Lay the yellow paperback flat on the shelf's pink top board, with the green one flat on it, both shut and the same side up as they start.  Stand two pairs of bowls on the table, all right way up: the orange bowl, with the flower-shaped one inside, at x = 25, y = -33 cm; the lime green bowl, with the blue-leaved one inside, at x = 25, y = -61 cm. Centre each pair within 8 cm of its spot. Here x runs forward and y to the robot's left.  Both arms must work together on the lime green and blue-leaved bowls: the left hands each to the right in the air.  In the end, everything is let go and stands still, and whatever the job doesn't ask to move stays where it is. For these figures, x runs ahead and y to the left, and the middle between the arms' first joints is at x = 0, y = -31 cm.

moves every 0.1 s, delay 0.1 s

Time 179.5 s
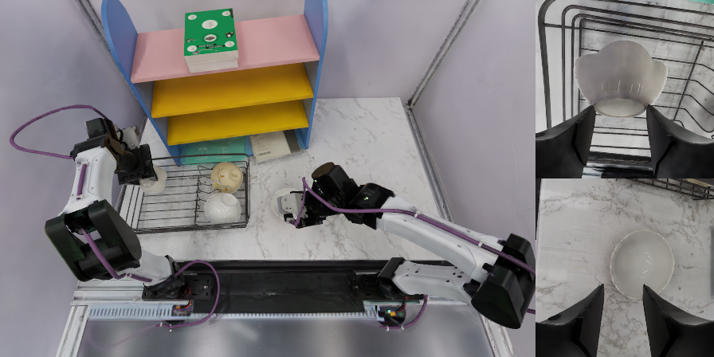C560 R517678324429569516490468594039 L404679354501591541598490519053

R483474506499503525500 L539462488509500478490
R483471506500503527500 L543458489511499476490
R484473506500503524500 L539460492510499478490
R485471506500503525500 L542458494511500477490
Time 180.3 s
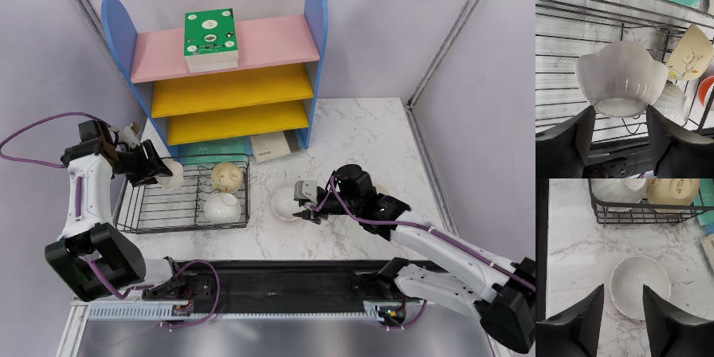C560 R516671325412543520511476597039 L420668351529582550589458518053

R491468506501502523500 L545464497510504477490
R493466506501502525500 L548464497510505476490
R494462505501502526500 L550464499510506474490
R495467505502502523500 L543467500510505478490
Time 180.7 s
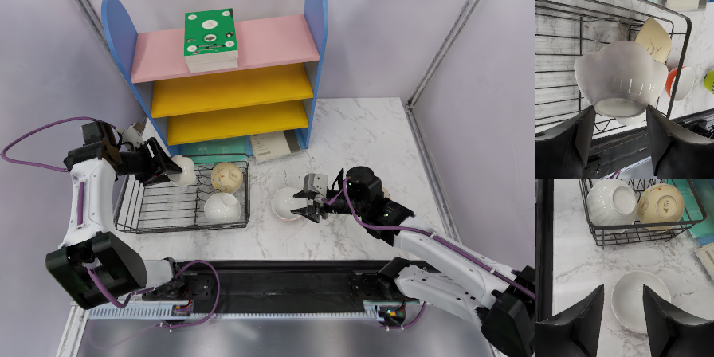C560 R515666326406526523520485597039 L433664350546572552579440514053

R497464504502502524500 L547466500510506476490
R498460504502502526500 L548464501510507475490
R499466504503502523500 L542466500510507478490
R498470503504501517500 L545466499509508476490
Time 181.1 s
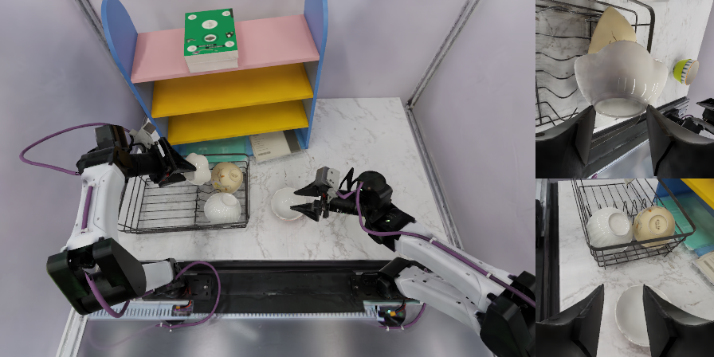C560 R515661327404510527526495596039 L445662350560562550567426510053

R497474501506499512500 L547466499509509474490
R498479502507499508500 L540467498508509478490
R499484502507499506500 L543467496508511476490
R499487502507500505500 L544465496507512475490
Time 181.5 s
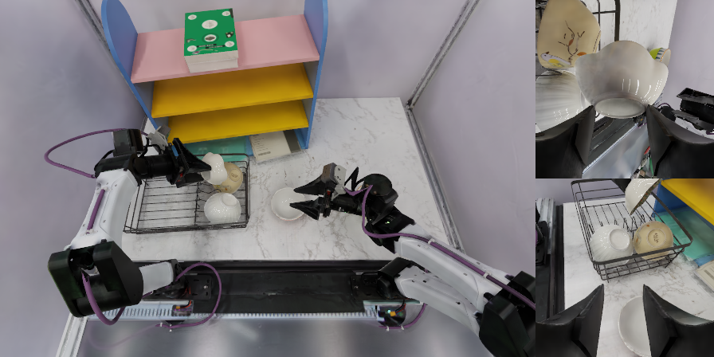C560 R515658326404504526526497596039 L454661350571552547555417508053

R499489502507500504500 L539470495507511478490
R499492502505500503500 L542469492506513478490
R499494501504500502500 L542468494506514477490
R500496501 L535469493506513480490
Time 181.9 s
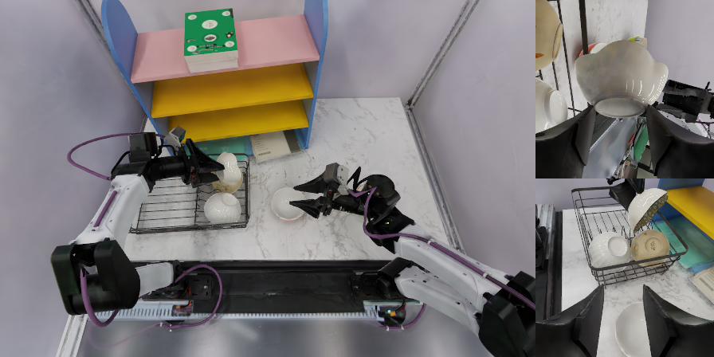C560 R515655327404500526526493596039 L466661349582540541541409506053

L538472491504516479490
L539473492503517478490
R500503501 L532476492504515482490
R500503501 L534476488503517482490
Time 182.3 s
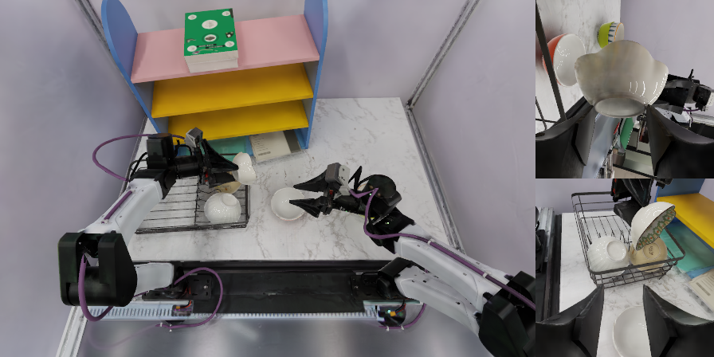C560 R515654327403498526526492596039 L479661347593525528525403505052

R500503501 L529472490504516483490
L530473490505517483490
L522476489505514487490
L517475490505513489490
